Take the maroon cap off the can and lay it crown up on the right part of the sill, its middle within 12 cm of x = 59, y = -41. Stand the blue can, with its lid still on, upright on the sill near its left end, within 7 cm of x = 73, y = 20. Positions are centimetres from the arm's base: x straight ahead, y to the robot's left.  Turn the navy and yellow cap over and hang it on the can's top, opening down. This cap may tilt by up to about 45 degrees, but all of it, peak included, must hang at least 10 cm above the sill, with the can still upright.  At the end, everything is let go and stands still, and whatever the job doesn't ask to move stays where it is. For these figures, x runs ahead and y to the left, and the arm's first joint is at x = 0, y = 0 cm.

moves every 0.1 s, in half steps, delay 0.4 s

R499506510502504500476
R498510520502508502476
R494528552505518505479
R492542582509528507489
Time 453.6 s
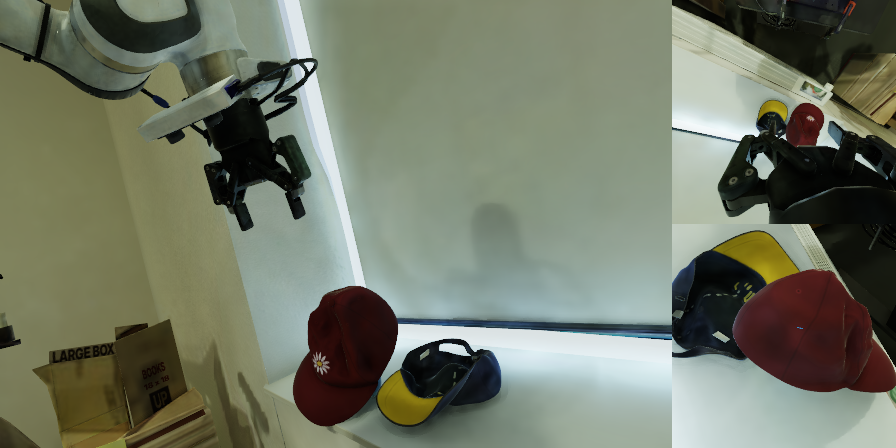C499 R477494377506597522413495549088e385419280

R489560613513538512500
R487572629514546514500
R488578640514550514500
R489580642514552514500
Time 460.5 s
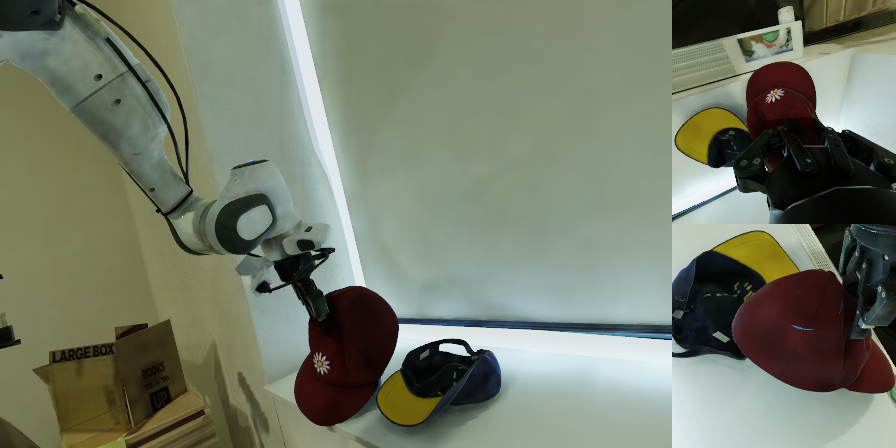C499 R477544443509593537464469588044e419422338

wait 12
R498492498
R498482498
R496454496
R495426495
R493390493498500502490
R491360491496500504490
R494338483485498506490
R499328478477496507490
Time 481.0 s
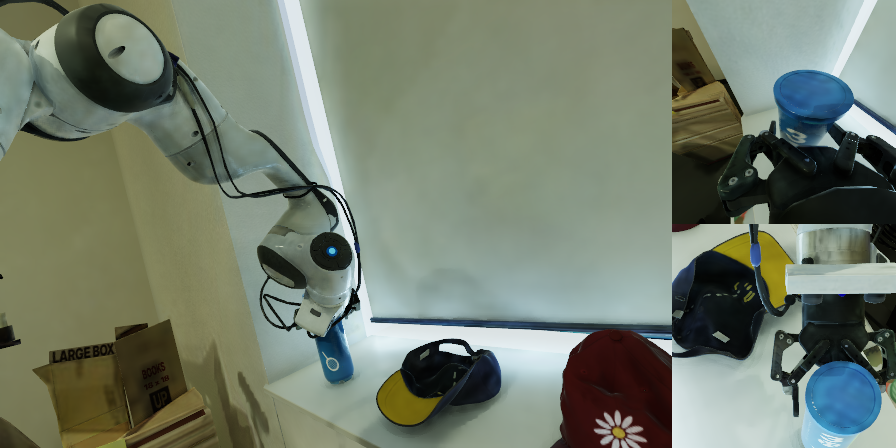C499 R477551475482550585598500521088e438440352

R532486333503520529500
R535488319503532541500
R538492311504544555500
R540496311504554565500
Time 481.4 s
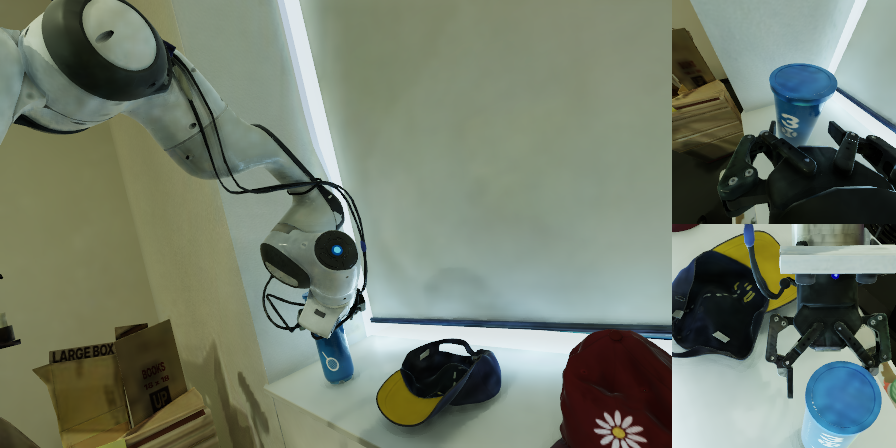C499 R481551465483550585598502519088e439437348

R540496313506558571500
R542496316506562573500
R544496318507562575500
R545494322507562573500
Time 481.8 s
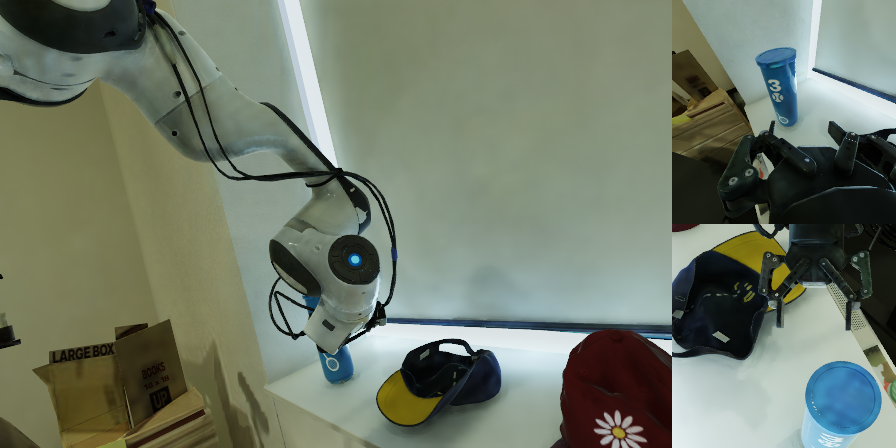C499 R490552440488546588597523501088e439431337

R547494324507564573500
R549494326507564573500
R545512342508560569500
R541530358508554565500
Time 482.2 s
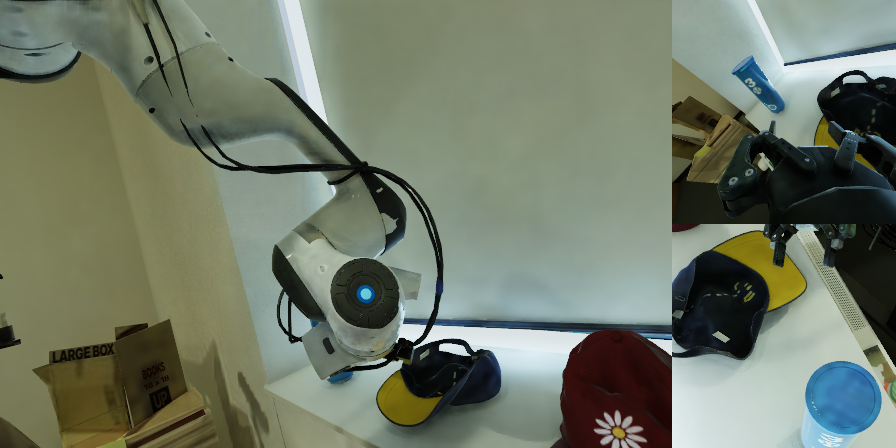C499 R499555413500543590580555474088e440428328

R527554409508538551500
R516574453506524537500
R505578493505512523500
R505576513504506515500
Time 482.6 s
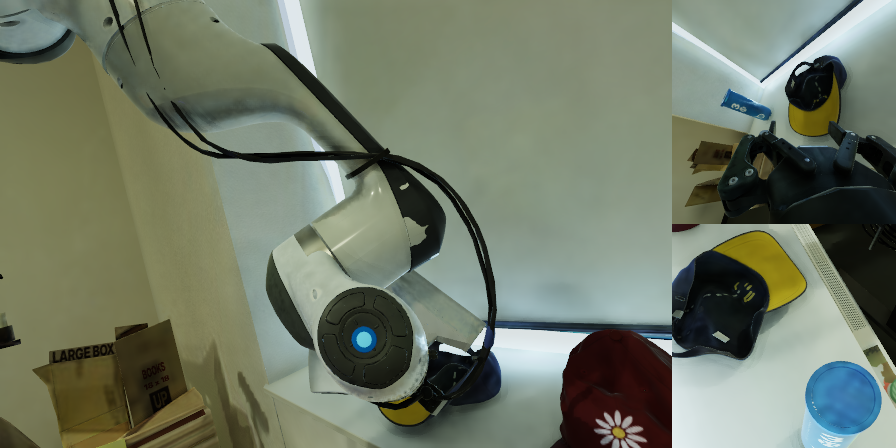C499 R509558388515543589546577455088e442427321

R512558518503504508500
R514542518
R514524514
R513512510
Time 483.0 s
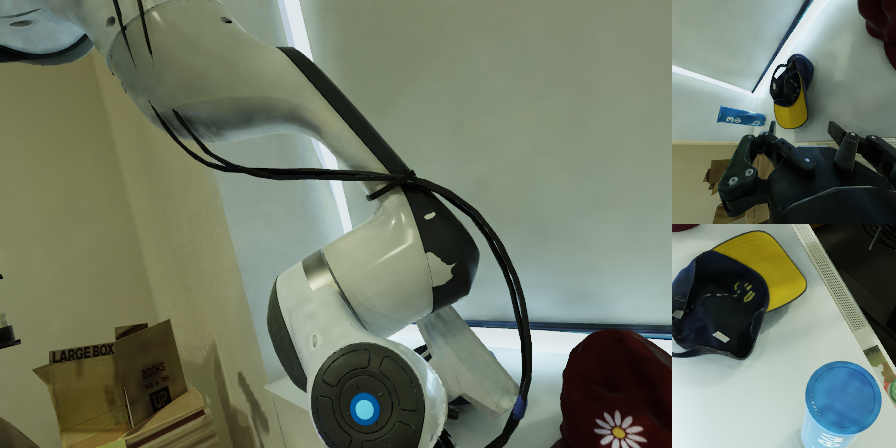C499 R509567382517544588530583453088e447430319

R511506507
R509504505
R505504505
R502504502
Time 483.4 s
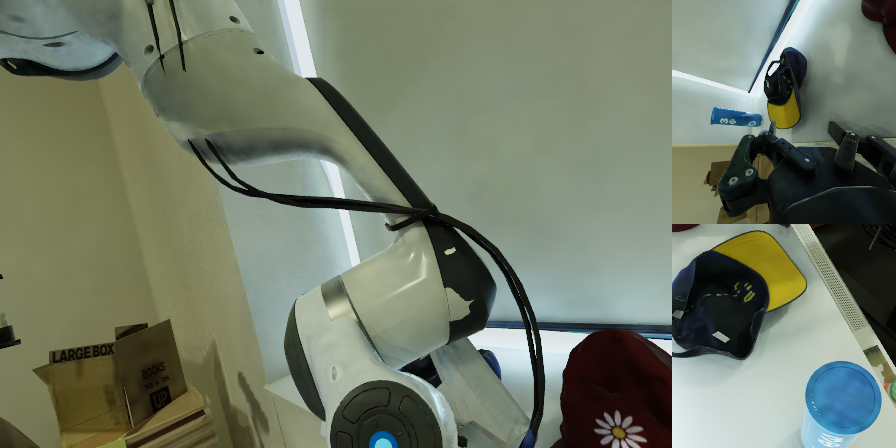C499 R510571383516544588528584453088e451434321

hold
hold
hold
hold
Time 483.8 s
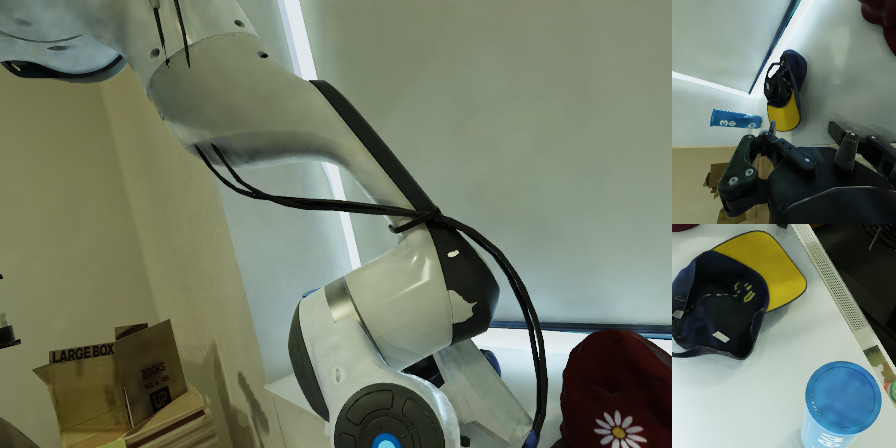C499 R511572384517543588528584453088e452434321

hold
hold
hold
hold
hold
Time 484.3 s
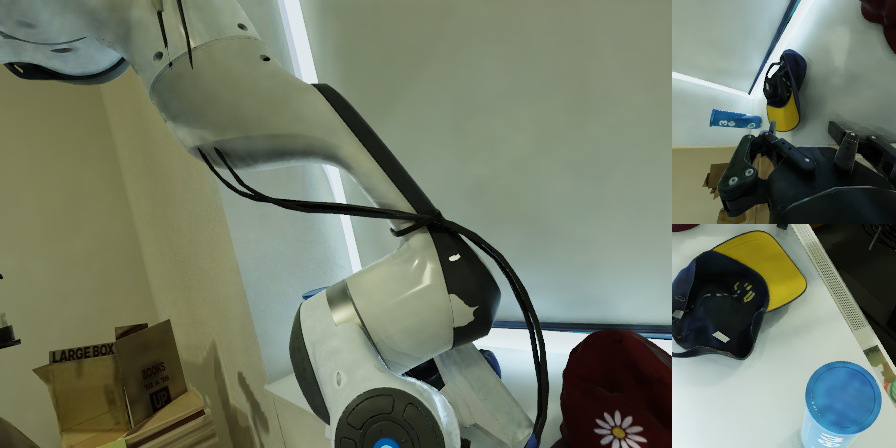C499 R511572384517543589528584454088e452435322

R500502504500500500460
R501504508500502500460
R506514521500502500460
R508522533500502500460
R511530544500502500467
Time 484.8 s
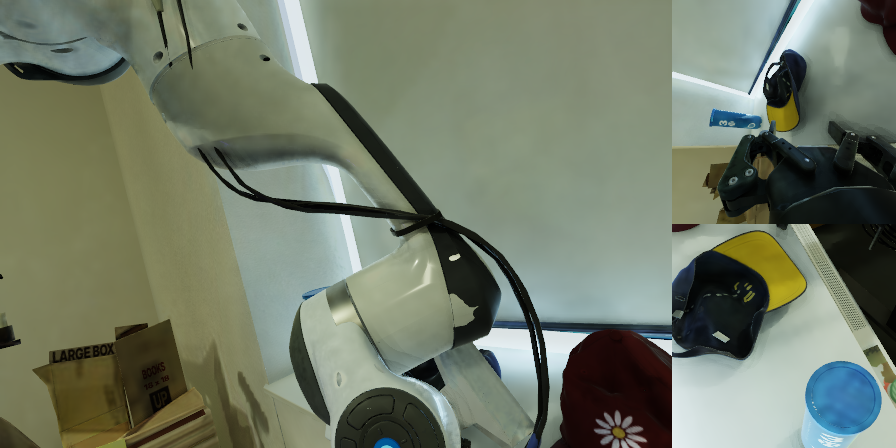C499 R511572384517543589528584454085e452435322

R512536552498500500477
R510534550498500500486
R511532546
R512528536
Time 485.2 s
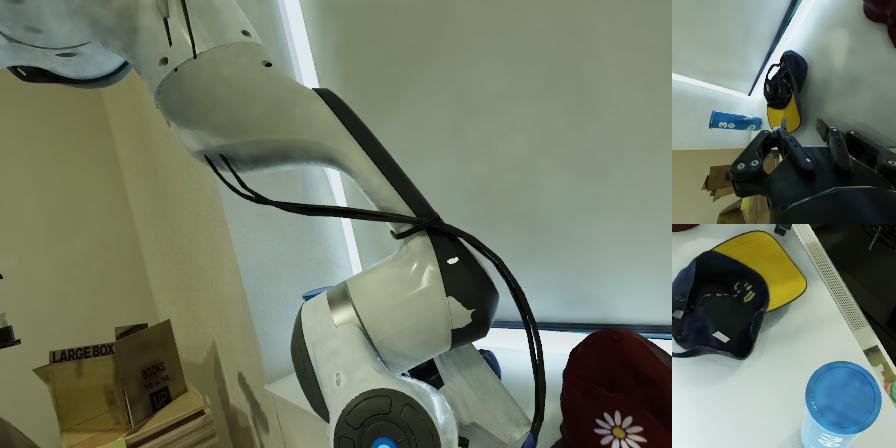C499 R512573387519542589528584454046e453436324

R511524529
R510520519494502501500
R507518513494502501500
R505516507494502501500
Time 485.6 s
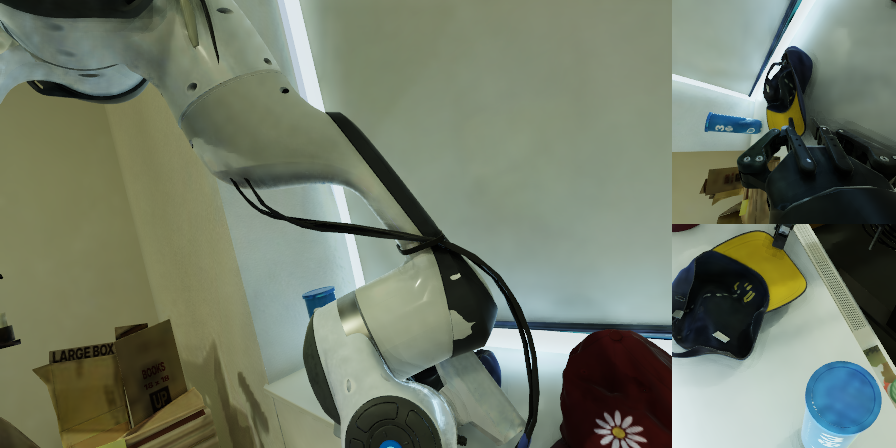C499 R513576394518541589528585456032e455439327

R504514502494502501500
R502512500494500501500
R502512500494500501500
R502512500494500501500
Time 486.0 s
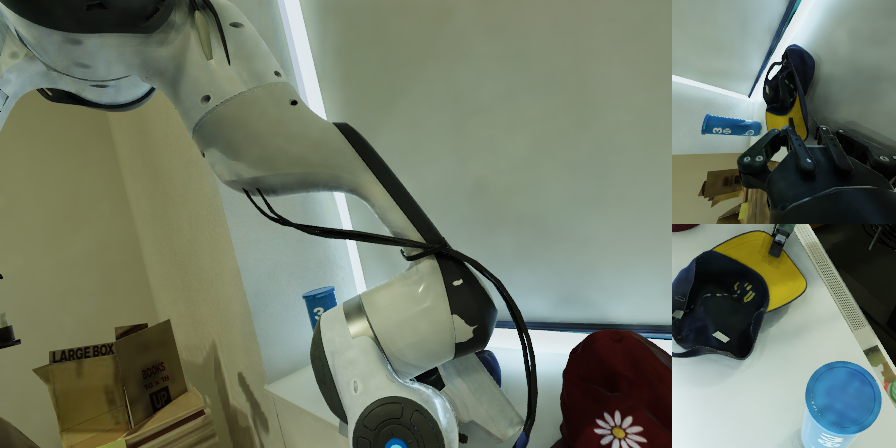C499 R514577397519541590528585456032e456441328

R500508500
R500506500
hold
hold
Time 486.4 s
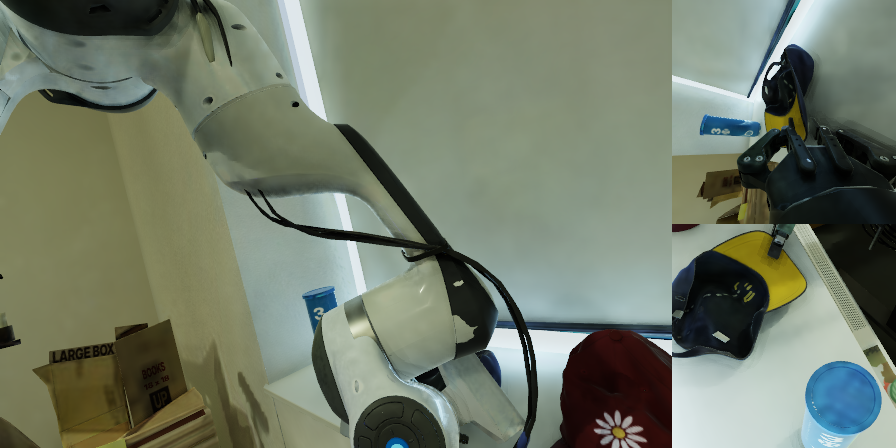C499 R514578397519542589528584454032e457441329

hold
hold
hold
hold
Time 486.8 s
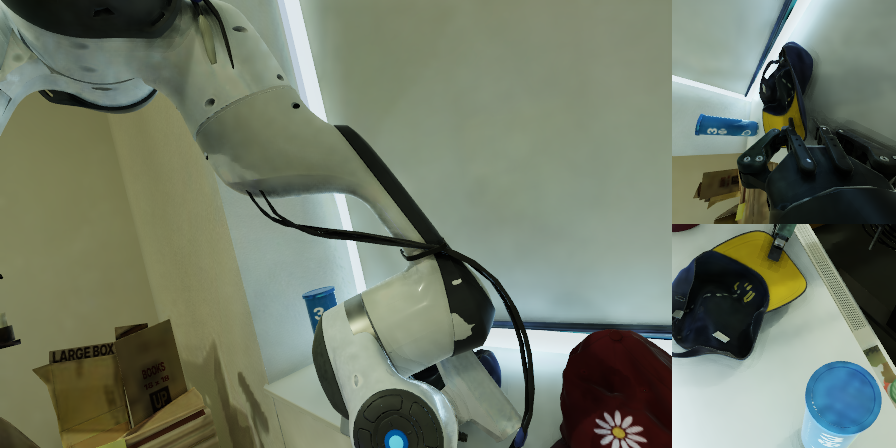C499 R514579397518543588528584453032e457441329

hold
hold
hold
R498500500500500502469
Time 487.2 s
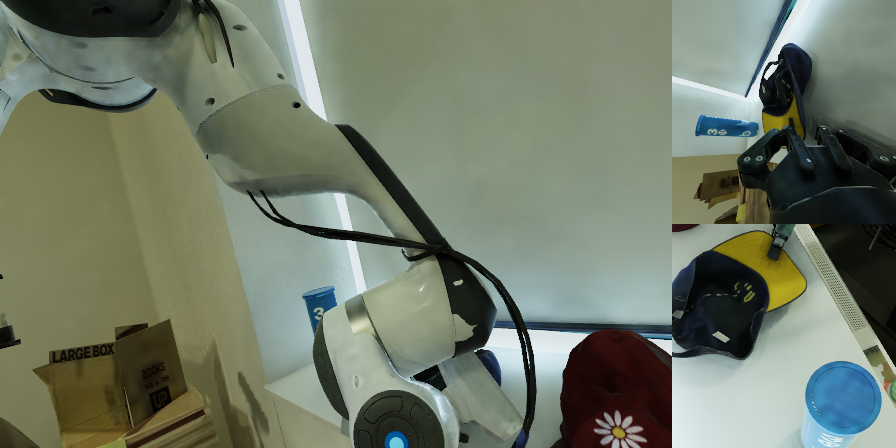C499 R514579397519543588528584453032e457441328

R498500500500500500469
R498500502500500500471
R500498502500500500481
R500496502500500500491
R500496500500500500493
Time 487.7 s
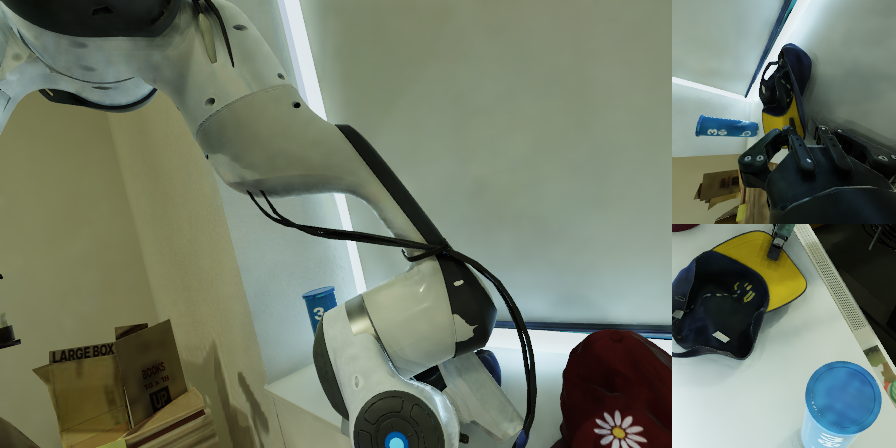C499 R514579397519543588527584453019e457441328

R500496500500500500494
R500496500500500500494
hold
hold
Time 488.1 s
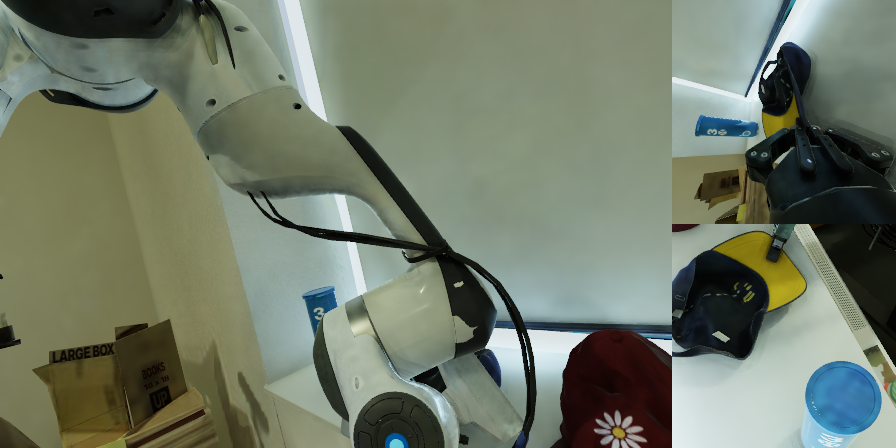C499 R514579397519543588527584453006e457441328

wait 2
R500492500
R500486500
R500472500
R500456500
R498434500500498498495
R494416499501496494495
R486390496503488474495
R479370493505480456495
R473354493508470428495
R466344494513462407495
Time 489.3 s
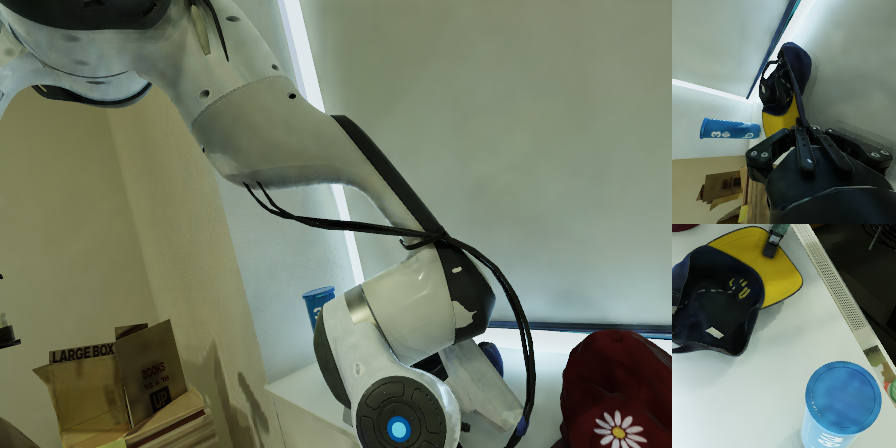C499 R516573398519542588528584454006e454438327

R459342505515462393495
R454346515517464387495
R446352532516470383495
R445356544518476381495
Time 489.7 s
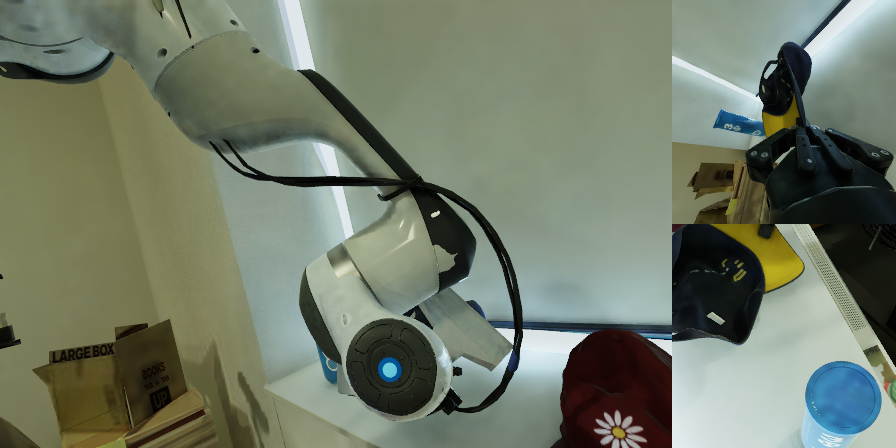C499 R517556399519536591556573460006e446430324

R445358554518484379495
R443358560516488377495
R442364564514496377495
R442368566514502377495
